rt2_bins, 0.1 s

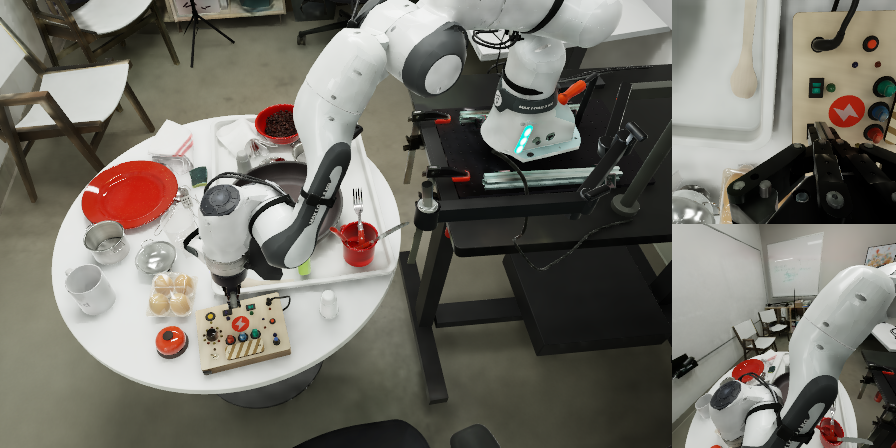R 678 262 70, 9 0 -100, -13 99 -1, 0. Camera 513 874 1072, -7 -63 -78, -99 12 -1

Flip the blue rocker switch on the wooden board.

0 129 128 123 128 128 128 255
